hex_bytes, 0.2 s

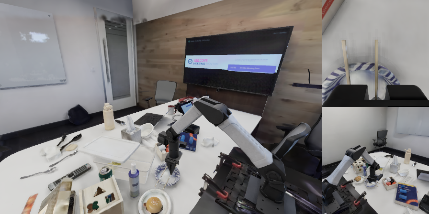R 75 598 568, 8 100 3, 89 -6 -45, 2. Camera 648, 1 34 94, 100 -3 0

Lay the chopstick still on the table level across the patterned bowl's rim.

8058048087F57F1805FFF
